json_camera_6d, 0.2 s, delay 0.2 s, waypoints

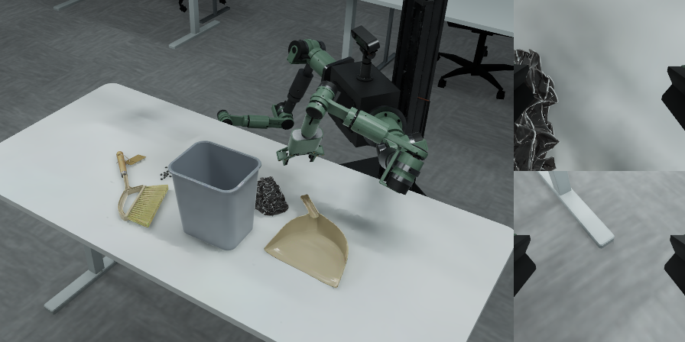R -372 6 2990, -71 68 20, -32 -55 77, 75. L 135 -33 2118, -10 42 90, 98 -13 16, 75. Base. Head 0 17. Camera 1357, 0 -81 -59
{"right": {"position": [-0.372, 0.006, 2.990], "rotation": [-0.632, -0.481, -0.607, -0.320, -0.552, 0.770], "gripper": 0.075}, "left": {"position": [0.135, -0.033, 2.118], "rotation": [-0.184, -0.900, 0.396, 0.978, -0.128, 0.164], "gripper": 0.075}, "base": [0.000, 0.000, 0.000], "head": [0.000, 0.299]}

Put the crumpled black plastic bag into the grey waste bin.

{"right": {"position": [-0.372, 0.007, 2.991], "rotation": [-0.633, -0.480, -0.607, -0.320, -0.552, 0.770], "gripper": 0.075}, "left": {"position": [0.135, -0.032, 2.118], "rotation": [-0.179, -0.893, 0.412, 0.979, -0.122, 0.162], "gripper": 0.075}, "base": [0.018, 0.009, -0.041], "head": [0.000, 0.298]}
